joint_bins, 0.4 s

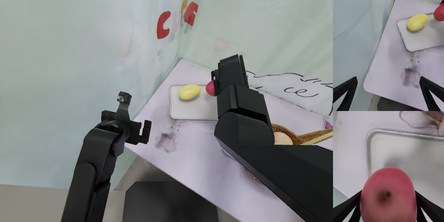R joints -41 -7 -16 -49 -42 -66 37, 672 -210 80, 30 8 -95, -95 -9 -30, 72. L joints -14 -4 -10 125 2 -4 -65, 433 133 210, 69 -18 -71, -25 -97 0, 99. Torso joints 13. Base. Camera 218 24 648, 50 0 -87, 0 -100 0

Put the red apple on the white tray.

111 137 121 164 114 134 117 132 128 128 128 128 128 128 128 252 128 128 128 128
